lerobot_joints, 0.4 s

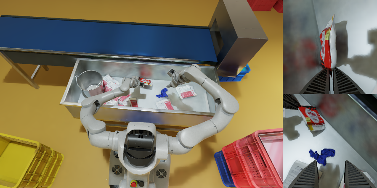R joints 52 -63 -92 -112 91 -74 -6, 582 -212 232, 42 14 -90, 70 -68 22, 65. L joints -5 40 71 -107 29 47 -55, 677 74 103, 61 -16 -77, -75 19 -63, 8. Camera -193 -10 1285, 53 3 -85, 8 -100 1
{"right_j1.pos": 52.3, "right_j2.pos": -63.5, "right_j3.pos": -91.7, "right_j4.pos": -111.8, "right_j5.pos": 91.2, "right_j6.pos": -73.7, "right_j7.pos": -6.0, "right_grip.pos": 54, "left_j1.pos": -5.0, "left_j2.pos": 39.8, "left_j3.pos": 70.6, "left_j4.pos": -106.7, "left_j5.pos": 29.4, "left_j6.pos": 47.0, "left_j7.pos": -54.8, "left_grip.pos": 6}

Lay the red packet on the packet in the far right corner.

{"right_j1.pos": 49.3, "right_j2.pos": -73.7, "right_j3.pos": -92.0, "right_j4.pos": -128.6, "right_j5.pos": 78.2, "right_j6.pos": -61.0, "right_j7.pos": -1.1, "right_grip.pos": 55, "left_j1.pos": -6.6, "left_j2.pos": 46.9, "left_j3.pos": 65.9, "left_j4.pos": -113.8, "left_j5.pos": 25.4, "left_j6.pos": 44.3, "left_j7.pos": -59.3, "left_grip.pos": 0}
